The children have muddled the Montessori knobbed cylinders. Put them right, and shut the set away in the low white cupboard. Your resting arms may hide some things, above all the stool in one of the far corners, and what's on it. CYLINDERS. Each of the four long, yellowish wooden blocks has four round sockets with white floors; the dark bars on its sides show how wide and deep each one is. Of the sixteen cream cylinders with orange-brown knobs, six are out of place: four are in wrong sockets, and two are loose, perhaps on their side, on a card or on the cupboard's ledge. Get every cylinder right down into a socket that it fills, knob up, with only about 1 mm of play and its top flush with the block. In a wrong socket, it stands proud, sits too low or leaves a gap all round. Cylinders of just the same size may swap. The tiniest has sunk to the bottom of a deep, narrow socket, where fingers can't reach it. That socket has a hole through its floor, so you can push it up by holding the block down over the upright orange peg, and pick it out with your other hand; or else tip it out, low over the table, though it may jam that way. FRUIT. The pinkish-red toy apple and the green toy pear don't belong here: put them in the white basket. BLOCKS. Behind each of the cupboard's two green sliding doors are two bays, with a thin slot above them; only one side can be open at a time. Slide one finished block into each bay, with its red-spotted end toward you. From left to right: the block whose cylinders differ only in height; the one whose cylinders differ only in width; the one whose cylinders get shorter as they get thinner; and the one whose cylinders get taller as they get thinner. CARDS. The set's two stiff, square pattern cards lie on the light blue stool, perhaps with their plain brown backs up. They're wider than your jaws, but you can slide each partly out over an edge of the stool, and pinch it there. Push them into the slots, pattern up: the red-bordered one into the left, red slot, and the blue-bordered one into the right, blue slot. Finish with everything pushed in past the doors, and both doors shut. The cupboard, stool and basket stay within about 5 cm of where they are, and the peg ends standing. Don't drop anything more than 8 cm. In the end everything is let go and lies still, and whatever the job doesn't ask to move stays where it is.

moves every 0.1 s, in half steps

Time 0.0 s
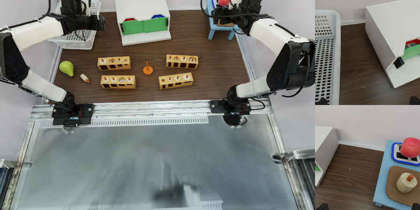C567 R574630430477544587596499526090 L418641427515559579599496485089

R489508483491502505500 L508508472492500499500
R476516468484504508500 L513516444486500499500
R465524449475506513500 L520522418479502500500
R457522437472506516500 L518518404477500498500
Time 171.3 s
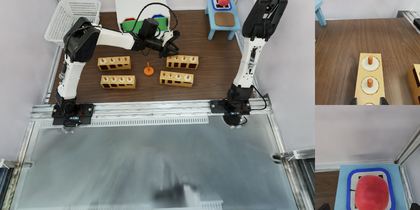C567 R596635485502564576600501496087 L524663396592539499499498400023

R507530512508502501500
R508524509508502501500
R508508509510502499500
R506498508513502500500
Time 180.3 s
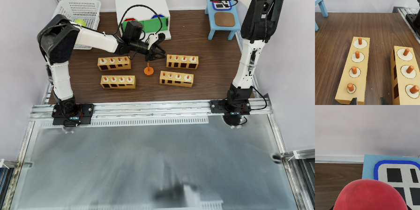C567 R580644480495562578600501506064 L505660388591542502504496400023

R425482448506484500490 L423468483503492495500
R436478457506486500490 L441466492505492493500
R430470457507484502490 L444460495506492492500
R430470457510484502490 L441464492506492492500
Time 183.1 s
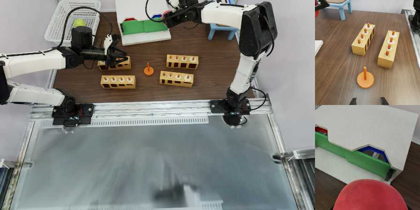C567 R510646437453561564581501559063 L460646375589539523526498403023

R437544453503482503490
R448540460501484502490
R444550461501484502490
R445562463500486500490
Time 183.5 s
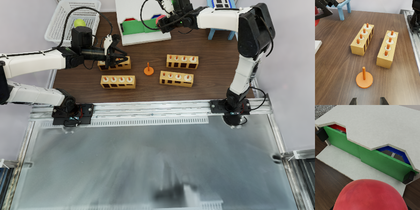C567 R503648432448559562577501564063 L460646375590539522525498403023

R438580458499484498490
R449574461496486498490
R449570461497486500490
R452564465500486500490
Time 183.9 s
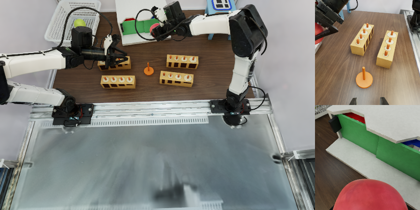C567 R494656427444560557572501569063 L460646375590539522525498403023

R440570456500484500490
R450566459499486498490
R450572459497486500490
R456568464499488498490
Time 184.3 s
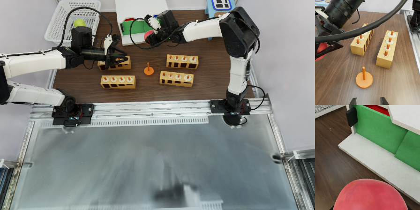C567 R485663422440560553567501574063 L460646375590539522525498403023

R455568465500488500490
R465560467499490498490
R477558472499492498490
R487554482
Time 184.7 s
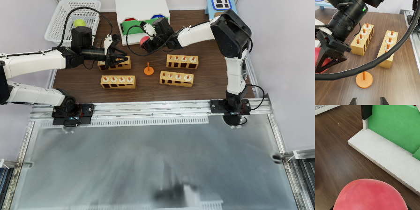C567 R480669418438560551564501577063 L460646375590539522525498403023

R494556487500496500490
R496556485
R500554484
R500546484
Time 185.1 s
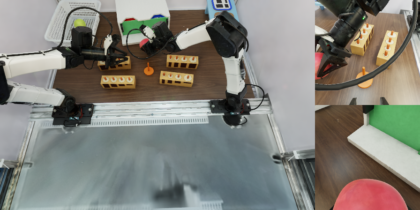C567 R479673418437559551563501577063 L460646375590539522525498403023

R501544486
R501546486
R503550485
R504550483496498495490
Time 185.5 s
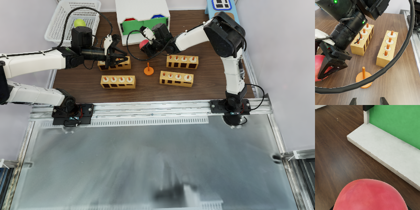C567 R478676418437558551563501578063 L460646375590539522525498403023

R506544485496498495490
R506538485
R506532485
R506530485
R506530485
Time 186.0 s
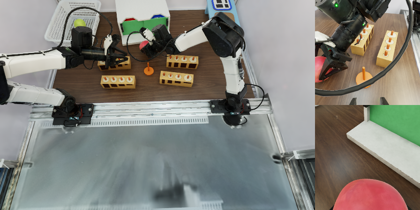C567 R478677418437559551563501578063 L460646375590539522525498403023

R506532485
R504530486
R502520490
R500506497
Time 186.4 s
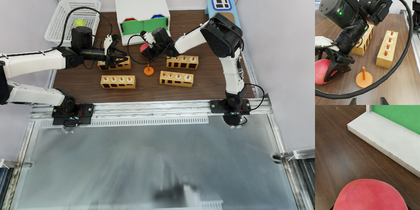C567 R479681416437560550563501578063 L460646375590539522525498403023

hold
hold
R502500499500498500527
R502500499500498500527
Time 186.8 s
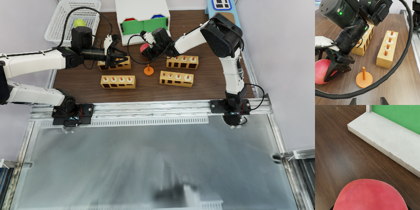C567 R479681416437560550563501578064 L460646375590539522525498403023

R502500499500498500526
hold
hold
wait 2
R504468499 L507506515495494507511
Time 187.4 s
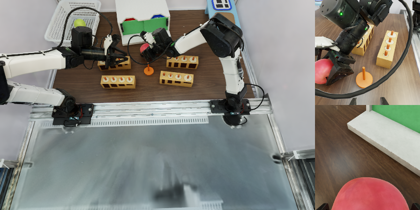C567 R479681416438560549563501578089 L460646375590539522525498403025

R509438495 L514514530489488512511
R509430492 L517514533487486513508
R514402488 L524518548484482518516
R515388487 L528516555482480523516
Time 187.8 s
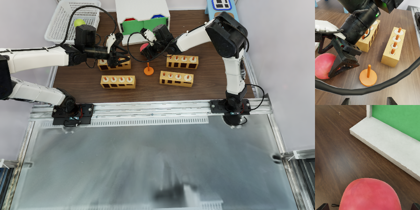C567 R480676415438561549562501578089 L461649378586544525530494405038

R518396485 L529518557481480524510
R531408469 L528524558481478527516
R544420456 L524530553479476528516
R552430444499498498500 L522532552479476528511
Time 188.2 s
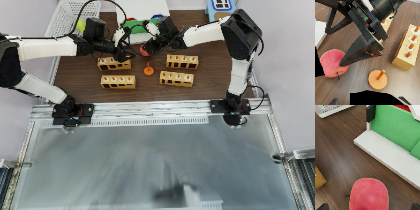C567 R484662412437559550562501578089 L466652388578556529541490409063

R558446433497496497500 L524532553480476530516
R559456427 L521532553482476531516
R564468423497494497500 L521530550482476531511
R548478439 L515524537488480526500
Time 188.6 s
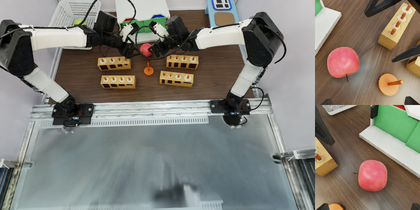C567 R493656402436560548561501579089 L470655396568566532551488415078

R548476442 L513528534488480526511
R548474439500494500500 L512530537488480529511
R560478426499494498500 L519530547487478532507
R548476442 L517524538491482526500
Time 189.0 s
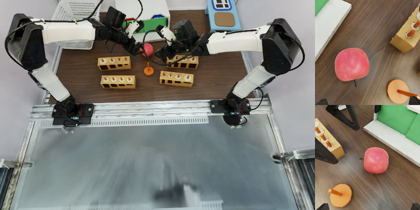C567 R501653393435559547559501581089 L473658403558574534560490420088

R545472444500494500500 L513526534491482526500
R543482448499494498500 L508526528491484526500
R551494442496494495500 L511524532491484526500
R545490444496494495500 L510524528492486525500
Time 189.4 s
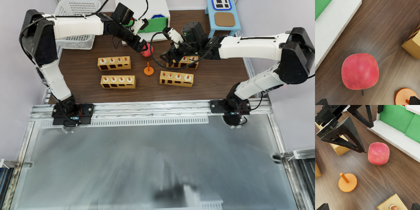C567 R507649386433558546558501582089 L475661408549580535566493425088

R534492456498494494500 L507522518494488524500
R527498464498496494500 L505520512494490521500
R526504468496496493500 L504516507495492519500
R525506471496496493500 L504514507496494517500
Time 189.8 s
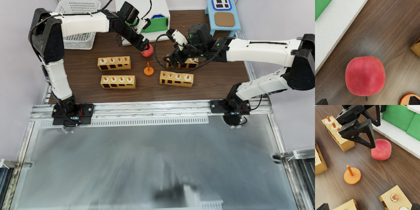C567 R511647381432558545556502583089 L476663411542584535569495428088

R523502475498498494500 L504512507497494515500
R520500478 L504512507497494513500
R519502476499496496500 L505512506497496513500
R519502476 L505510506497496513500
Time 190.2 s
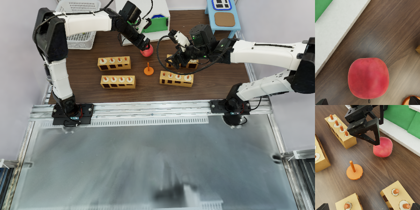C567 R513647379432558544555502583089 L477664412538586535571497430088

R517504480 L507508505497496513500
R513504487 L504508502499498511500
R508504491 L503506497499498508500
R506506492 L502508496499500508500
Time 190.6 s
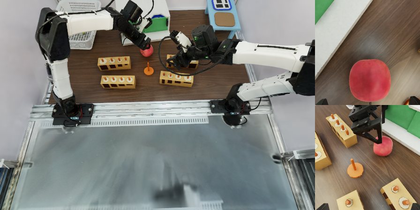C567 R514646378432558544555502584089 L477664413536586535572498431088

R508506494 L503508497499500508500
R508506494 L503508497499500508500
R505504493 L503506497501500507500
R503502495
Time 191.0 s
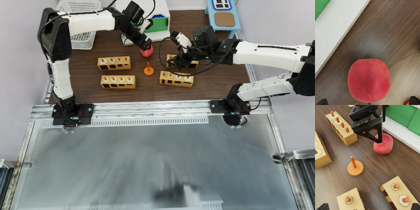C567 R514647377432560543555501584089 L477665413534587535572500431088

hold
hold
hold
hold
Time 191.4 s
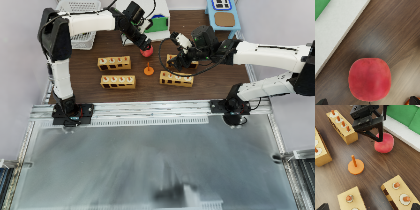C567 R515647376432560543554501584089 L477665413533588535572501431088

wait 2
L508520506
L515540511
L515540511
L516542513
L515534511
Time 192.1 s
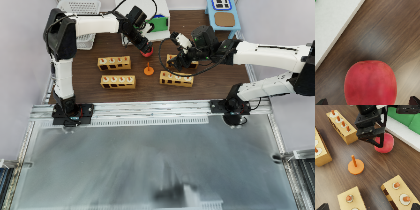C567 R515647376432560543554501584089 L478671414532589534572501431088

L515532511
L511534507
L507536502
L503534500
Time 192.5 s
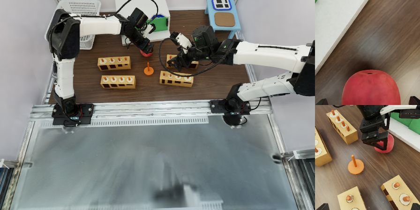C567 R515647376432560543554501584089 L480674416533587536572501431088

L500534497
L498536494
L498538494
L498538494
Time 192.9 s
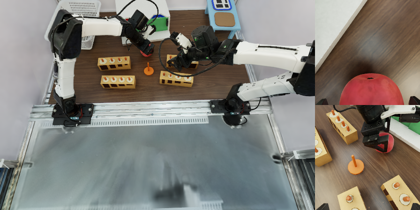C567 R515647376432560543554501584089 L481677416534587536572501431088

L498534494
L496528493
L495522491
L495518491
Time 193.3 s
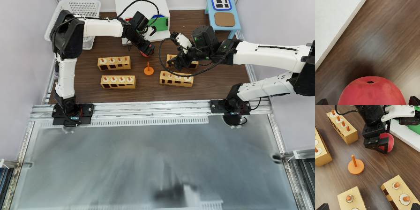C567 R515647376432560543554501584089 L481679417534587536572501431088

L494518490
L495516491
L498508494
hold
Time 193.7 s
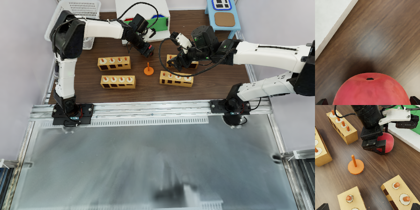C567 R515647376432560543554501584089 L480681415533588535572501431088

hold
hold
hold
L500498500499500498460
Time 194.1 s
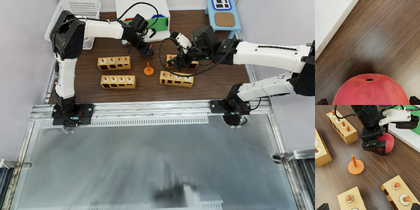C567 R515647376432560543554501584089 L481681416533587535572501431082

L500498500499500498460
L500498500500500500460
L500498500500500500460
L500498500500500500460
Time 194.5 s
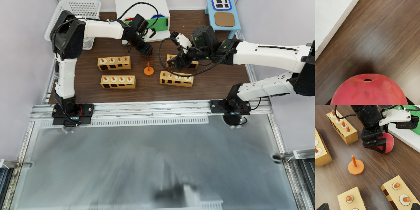C567 R514647376432560543554501584089 L481681416533587535572500431069

L499498498500500500460
L500470500
L500444500
L500422500
L503398503
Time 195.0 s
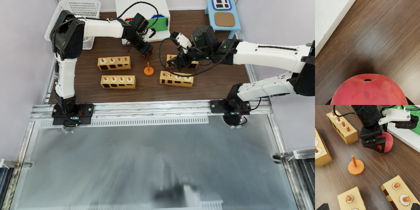C567 R514647376432560543554501584089 L480680415531589533572501431069

L505406506
L504420505503500495490
L503440503503500495490
L503452503
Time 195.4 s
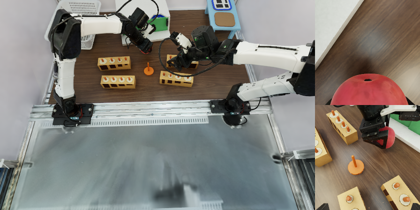C567 R514647376432560543554501584089 L480675415531589533572501431069

L504452505506500495490
L506452508506500495490
L506452508508500494490
L508460506505500493490
